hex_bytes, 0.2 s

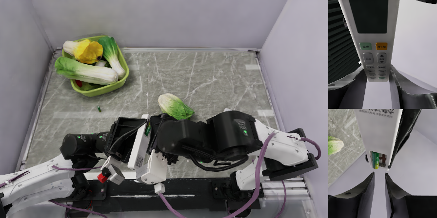R -10 538 271, -64 66 40, -68 -72 10, 20. L -36 562 272, 86 -49 -14, 48 87 -9, 35. Camera 961, 2 86 51, 100 -3 0

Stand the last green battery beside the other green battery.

800800800800800800C667FF8007FF800801800FFF
